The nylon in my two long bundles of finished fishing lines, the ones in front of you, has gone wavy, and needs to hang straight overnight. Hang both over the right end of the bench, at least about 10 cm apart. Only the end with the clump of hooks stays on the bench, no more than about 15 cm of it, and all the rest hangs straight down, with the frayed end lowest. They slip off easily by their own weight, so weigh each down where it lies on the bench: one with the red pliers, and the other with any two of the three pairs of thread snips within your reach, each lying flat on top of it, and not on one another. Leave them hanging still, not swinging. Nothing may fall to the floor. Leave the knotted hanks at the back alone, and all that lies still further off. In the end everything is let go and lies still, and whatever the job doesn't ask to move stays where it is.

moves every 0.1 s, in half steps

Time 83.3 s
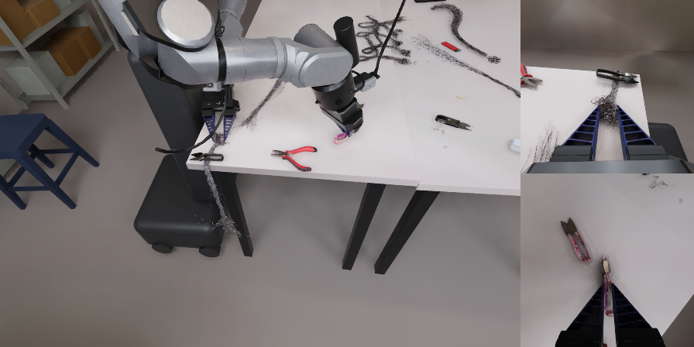C550 R547634393539589524552501414015e463549358 L456638398494553415400500507033e473569514

R441444489498514498490
R434468493500516496490
R432484495500516500490
R434488493500518500490
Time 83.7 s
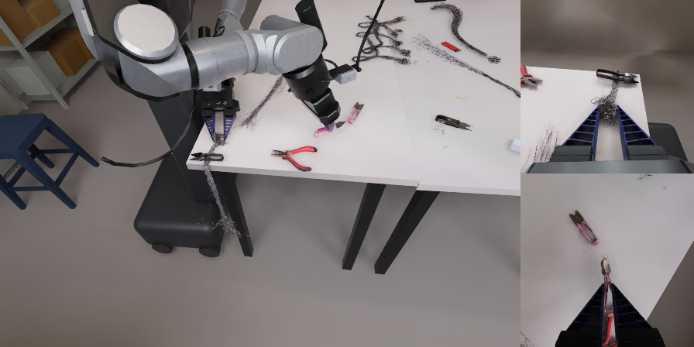C550 R534628392542589519540501409015e452548349 L456638398494553415400500507033e473569514

R434490491500520498490
R425494489498520500490
R456494492498510500490
R456494494500510498490e456508492
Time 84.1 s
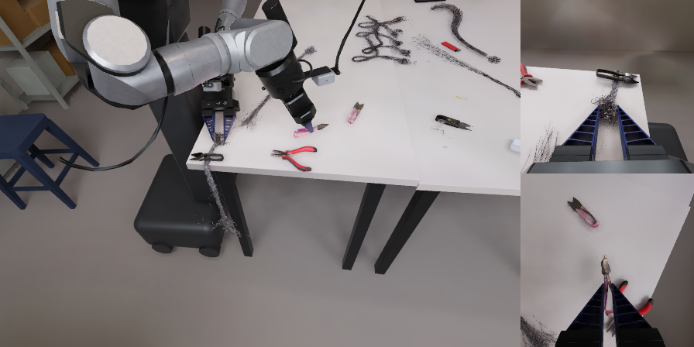C550 R522627391544589514529500404015e442549345 L456638398494553415400500507033e473569514

R443492486500518498490e442508493
R423496489500522500490
R456494492498512500490
R454496494498512500490
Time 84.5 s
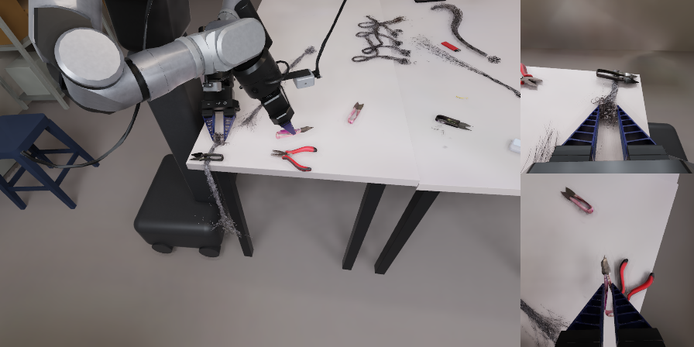C550 R511627390545589509519501402015e433550344 L456638398494553415400500507033e473569514

R443492488498518498490
R425496489500520500490
R454496492500512500490
R454496492500512500490
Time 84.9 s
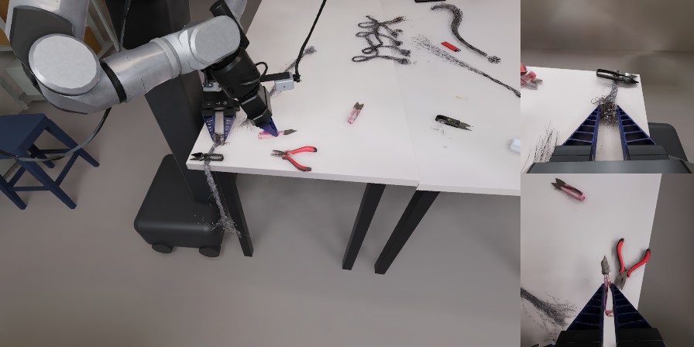C550 R499626389547588503505501400015e422550344 L456638398494553415400500507033e473569514

R443492488498518498490
R425496489498520502490
R452496496500512502490
R452498498500512500490e450500512
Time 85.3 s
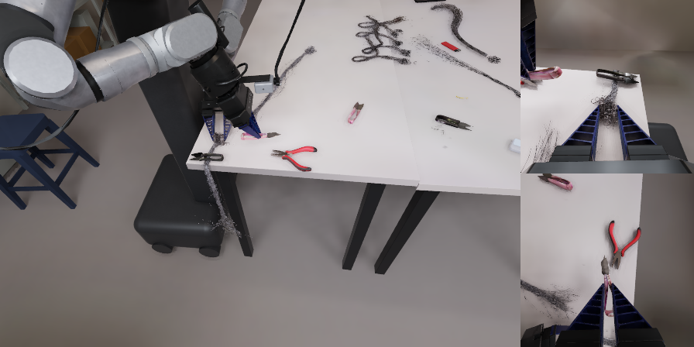C550 R487626387546589497494500400015e412549345 L456638398494553415400500507033e473569514

R442498495498518498490e435498521
R424500503502520502490
R452498504502512500490
R454502508500508500490
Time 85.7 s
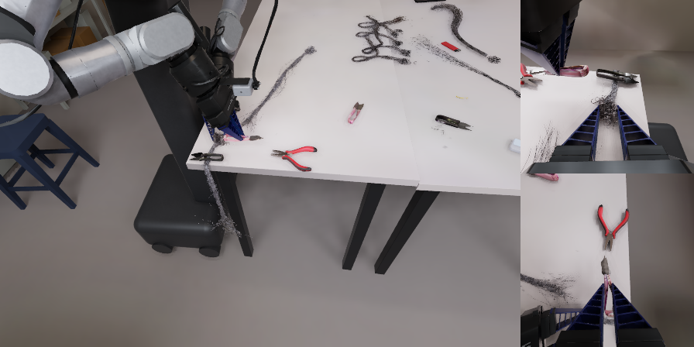C550 R476626386546588491483499401015e401548349 L456638398494553415400500507033e473569514

R442504513500510500490
R425508519502510502490
R455504514502506500490
R455508514e457486522
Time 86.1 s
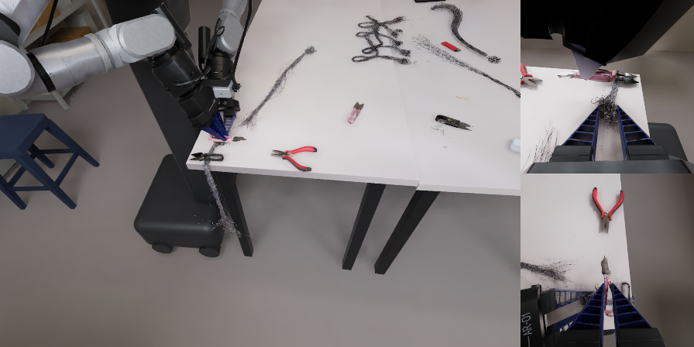C550 R465627388546588489478499403015e391545352 L456638398494553415400500507033e473569514

R453510514
R443514517
R462510512
R474512509
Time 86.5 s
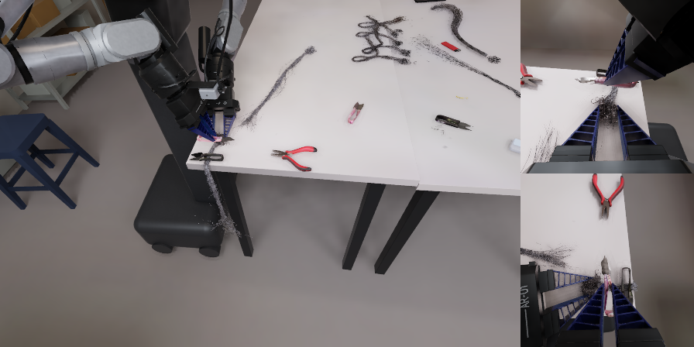C550 R457629391546588489478499403015e384541356 L456638398494553415400500507033e473569514

R480516507
R480516505
R484512505
R492508502
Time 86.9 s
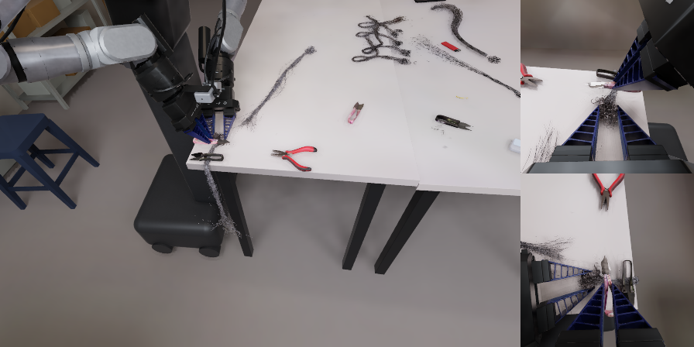C550 R453632392546588489478499403015e382541357 L456638398494553415400500507033e473569514

R498508502
R500510500
R500510502
R502510502
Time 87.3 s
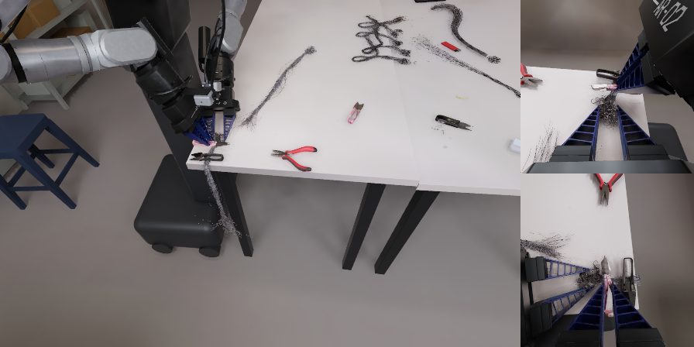C550 R452634392545589489477499403015e382541358 L456638398494553415400500507033e473569514

R502510502
R504508500
R504504500
R504500502
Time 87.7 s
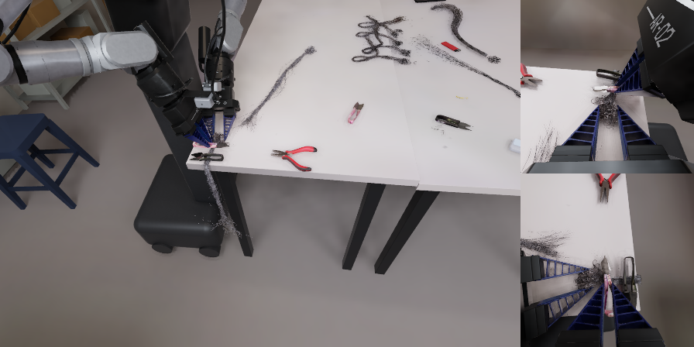C550 R452635392545588489477499403015e382541358 L456638398494553415400500507033e473569514

R504500502
R504500502
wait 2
L500500500502500502518
L500500500502500502518
L500500500500502500512
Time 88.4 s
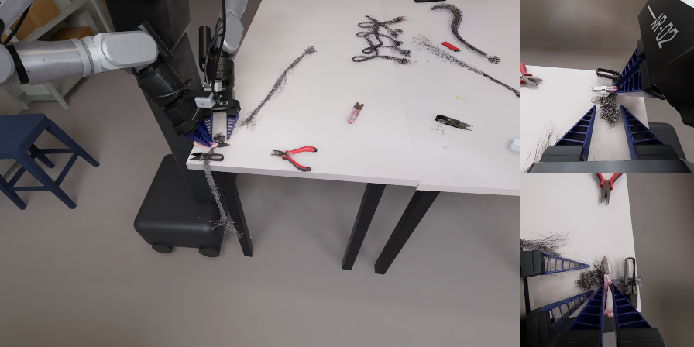C550 R453635392546588489477500403015e382542358 L457638398494554416400500507049e474568514

hold
hold
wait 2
L505482522
L510462542
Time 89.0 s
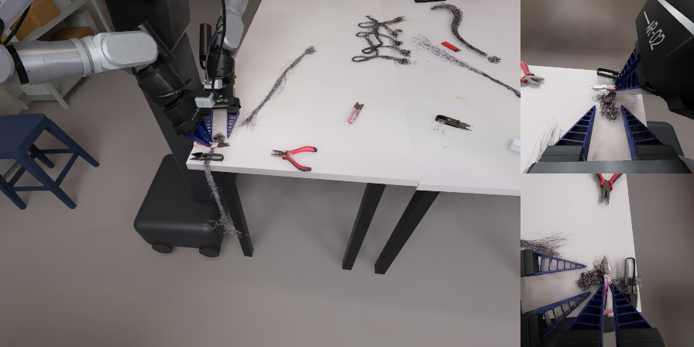C550 R453635392546588489477500403015e382542358 L457636401494554416400499507050e475567517

R500500498500502500517 L516458555500500500512
R500500498500502500517 L517458557498500500512
R500500500500500500513 L519464557500500500508
L519468559
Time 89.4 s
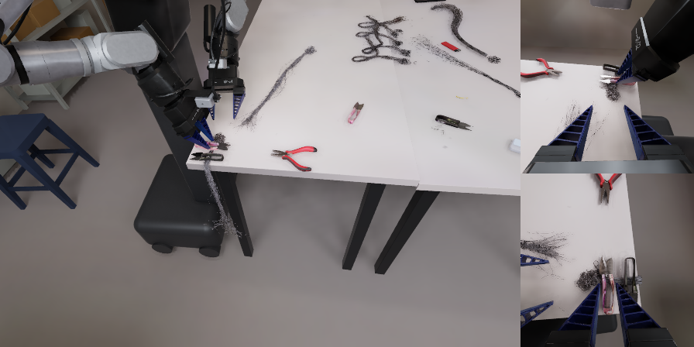C550 R453635392546588489477500403030e382542358 L461628413494554416400499507061e479561529

L521474563
R500498498 L523480565
L516486539
R500494500 L518492541
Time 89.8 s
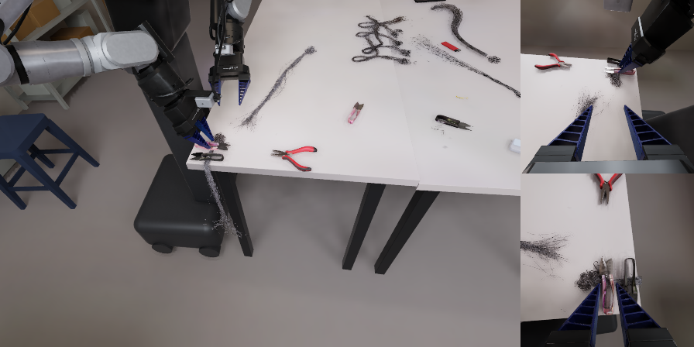C550 R453635392546588489477500403030e382542358 L465626423494554416400499507062e481555539

R498490500 L520492555
R498486500 L527498571
R498490498 L514496545
R502484496 L516498545
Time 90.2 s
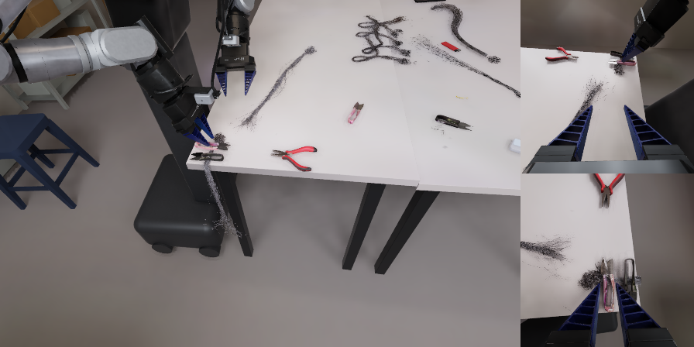C550 R453632392546588489477500403030e381541358 L469625435494554416400499507062e479548549

R502478496 L521496557
R506474498 L527500571
R502482498 L518500547
R518484499500496502515 L518500547
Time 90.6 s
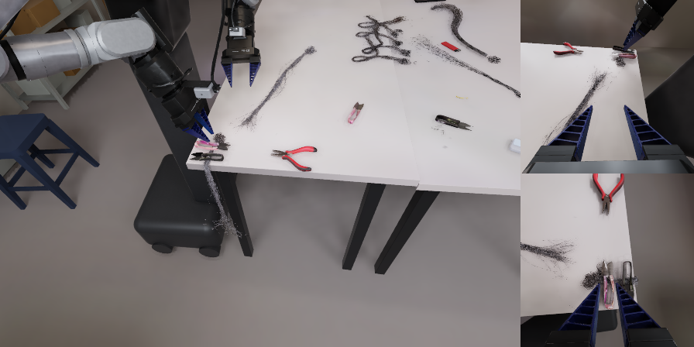C550 R454628392545589489477500403033e382541357 L473624447493554416400499507062e477541556

R530484499498492502515 L521498559
R548480498498490498509 L529502573
R530488499500492500500 L520500549
R538490498500486500500 L520500549500498498500
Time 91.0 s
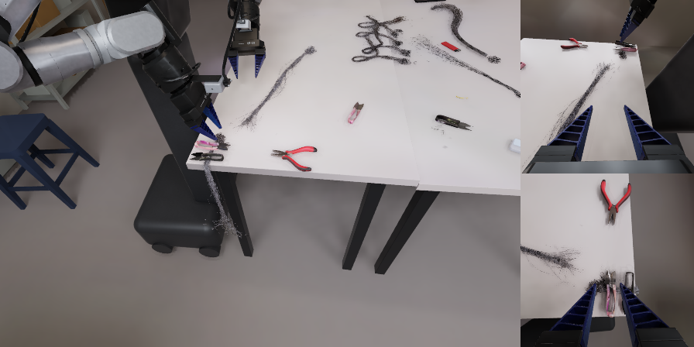C550 R460626393545589492483500401045e388544354 L477624458494554416400499507062e475535561

R546492500498480502500 L521498559
R560488497498476500500e553518476 L527502573
R542490498498484498500 L518500547
R536494502498484498500 L518500549
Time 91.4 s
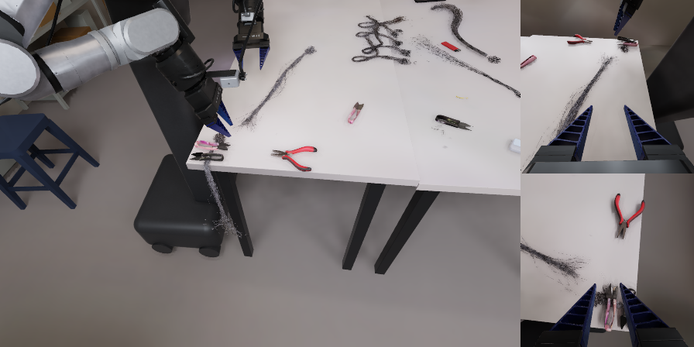C550 R469624393545589498497499400045e396547350 L481624469494553416400500507062e472530565

R535498514498478502500 L521498559
R543496516496476502500 L529502575
R528496511498484502500 L520502549
R523500525500482502500 L520502549
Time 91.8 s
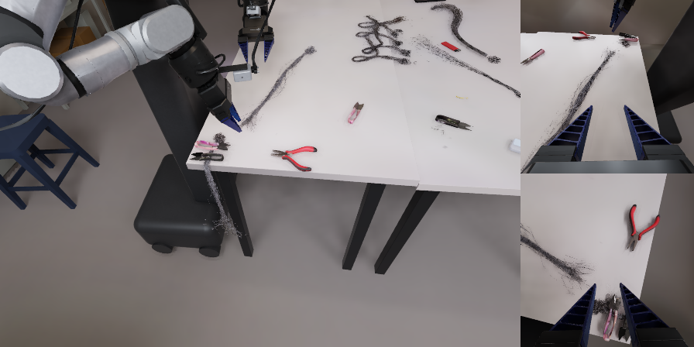C550 R475624397543590503511498401045e405550349 L485623481494553416400500507062e470527567

R522504541498476502500 L523498559
R524504551498474502500 L527502573
R525504561500470502500 L516500541
R529504567500466502500 L507502514
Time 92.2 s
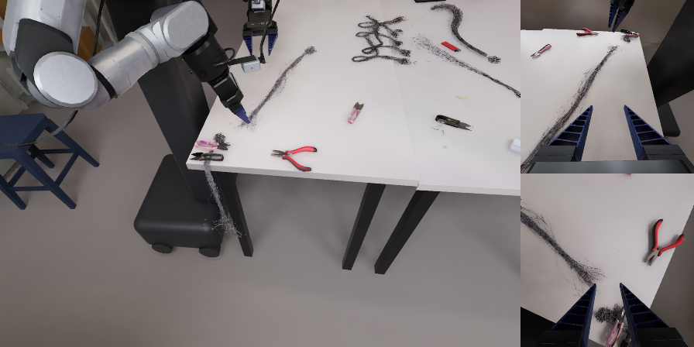C550 R480625407540591511531497405045e415556351 L489624491494554416400500506062e469525568

R522502549500476502500
R522502549500476502500
R523506561498470504500
R522502551500476502500
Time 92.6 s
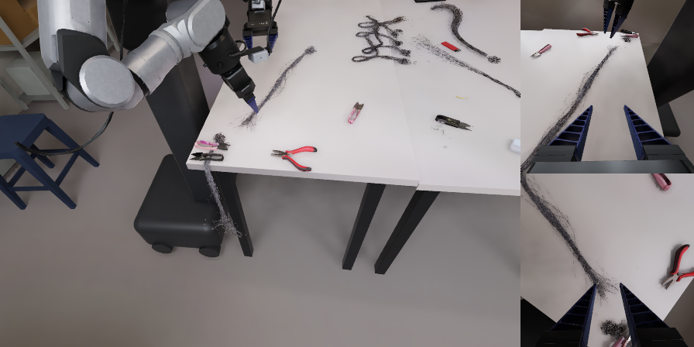C550 R484625418536592518549498413045e426561355 L489624490494554416400500506062e469525568

R522502551500476502500
R525504561498470502500e554522538
R520502551498476502500e543518532
R520504549498476502500
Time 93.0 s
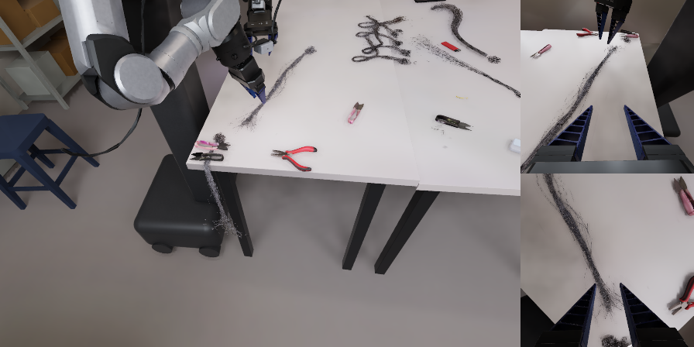C550 R489626428531592523564498423045e436564361 L489624490494554416400500506062e469525568

R525506559498468502500
R520502551500476502500
R520506547500478502500
R518508551498474504500
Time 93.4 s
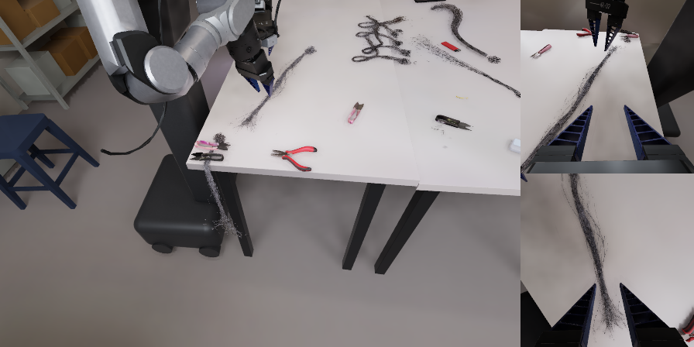C550 R492627439524593527577499437045e445566367 L489624490494554416400500506062e469525568

R518506549498476502500
R511504526500486500500
R505508522500490502500
R505510524500488502500
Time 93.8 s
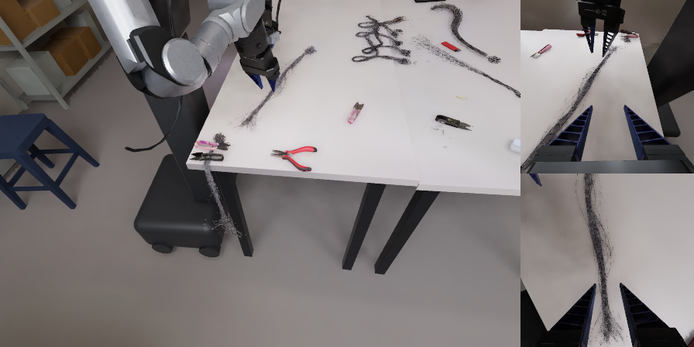C550 R495629445520593529584499446045e451566371 L489624490494554416400500506062e469525568

R507508528500488502500
R505506520500490500500
R503504518500492500500
R501504514500492502500
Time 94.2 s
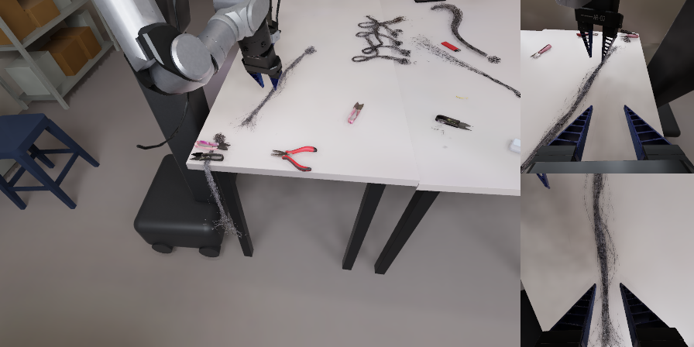C550 R496630449517594531587500451045e454566374 L489624490494554416400500506062e469525568

R503504514500494502500
R505504512500496500500
R503502512500494500500
R501502512500494500500
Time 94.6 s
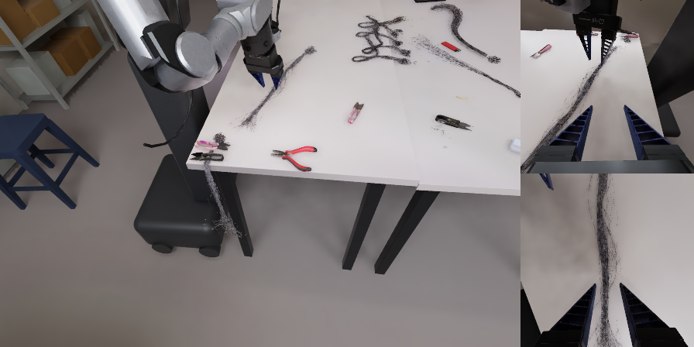C550 R496631451516594531589500455045e456565376 L489624490494554416400500506062e469525568

R500502510
R500500506
hold
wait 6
R498506500
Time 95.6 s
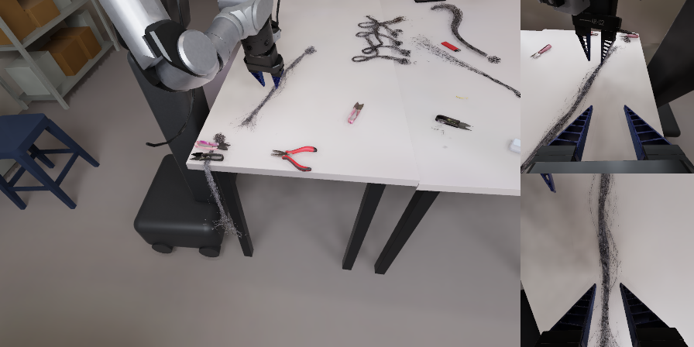C550 R496631452516594531590500456045e456565377 L489624490494554416400500506062e469525568

R496510502
R496512502
R496512500
R496512500
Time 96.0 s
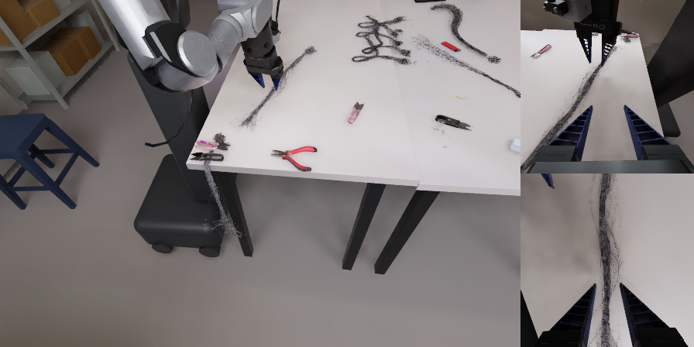C550 R496633452516594531590500456045e456566377 L489624490494554416400500506062e469525568

R496512500
R496512502
R496512500
R496512500
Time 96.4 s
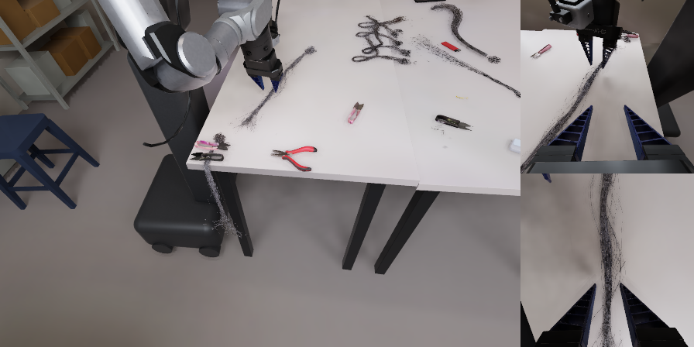C550 R496635452516594531590500456045e455566377 L489624490494554416400500506062e469525568

R498508500
R498508500
R498510500
R498514498
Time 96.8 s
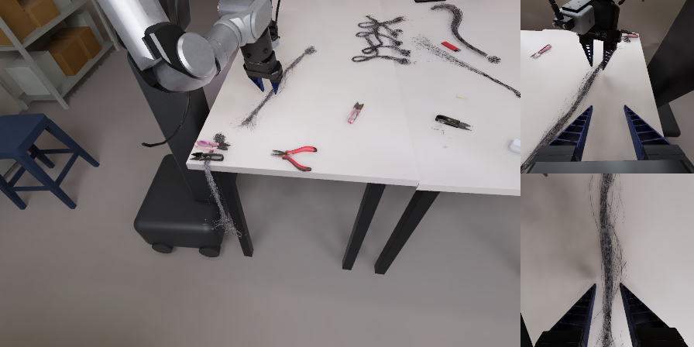C550 R495636453516594531590500456045e455566377 L489624490494554416400500506062e469525568

R498514500
R498512500
R498512500
R498508498
